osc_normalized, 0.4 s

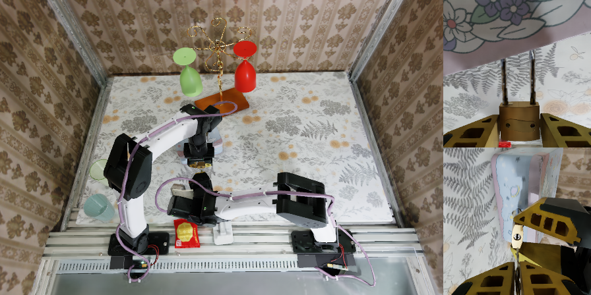R 201 93 99, 89 9 -45, 44 14 89, 2. L 255 99 78, -15 0 -99, 4 -100 -1, 28. Camera -165 6 938, 49 2 -87, -1 -100 -3

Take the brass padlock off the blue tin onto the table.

[0.000, 0.009, -0.009, 0.001, 0.002, 0.011, 1.00, 0.000, 0.000, 0.000, 0.000, 0.000, 0.000, 1.00]
